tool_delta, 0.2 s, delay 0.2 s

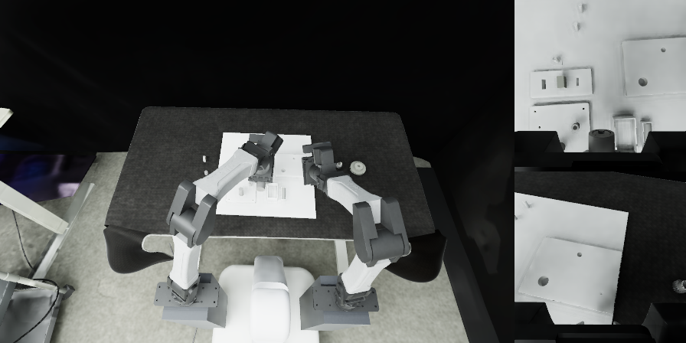R 198 917 531, -10 72 68, 99 -1 16, 36. L 8 876 491, 5 91 41, 99 -1 -11, 29. Camera 969, 0 85 52, 100 1 0

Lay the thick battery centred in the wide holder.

R521559498491515509498 L495535513502501494489
